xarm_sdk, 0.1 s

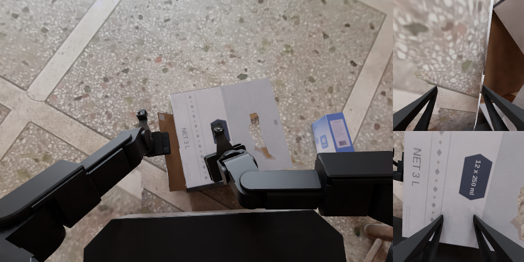R 331 -38 171, 27 9 -96, 30 -95 -1, 57. L 390 155 49, 1 -23 -97, 8 -97 23, 84. Camera 226 64 950, 23 -5 -97, -5 -100 4
right.set_servo_cartesian([331.5, -38.2, 171.2, -179.5, -16.5, 17.2])
right.set_gripper_position(483)
left.set_servo_cartesian([390.2, 155.4, 49.1, 167.0, 0.3, 4.6])
left.set_gripper_position(714)

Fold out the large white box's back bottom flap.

right.set_servo_cartesian([326.8, -38.4, 166.7, -179.8, -15.6, 17.1])
right.set_gripper_position(480)
left.set_servo_cartesian([393.9, 174.5, 40.1, 175.0, -0.2, 4.6])
